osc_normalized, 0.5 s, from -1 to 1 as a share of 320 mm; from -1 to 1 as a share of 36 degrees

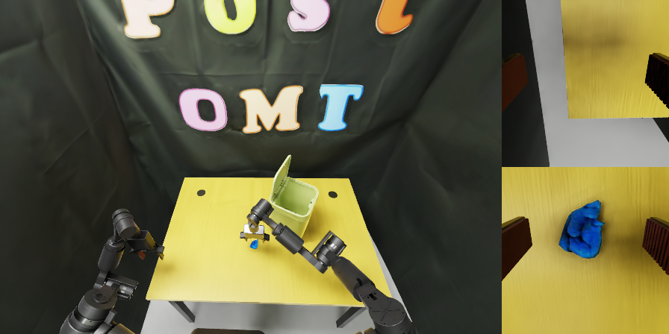R 505 -36 58, 24 -1 -97, -8 -100 -1, 83. L 369 459 127, -2 -2 -100, -1 -100 2, 86. Camera -84 -62 1216, 70 4 -71, 3 -100 -3

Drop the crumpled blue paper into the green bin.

[-0.015, 0.007, -0.040, -0.016, -0.005, -0.026, -0.99, 0.000, 0.000, 0.000, 0.000, 0.000, 0.000, -1.00]
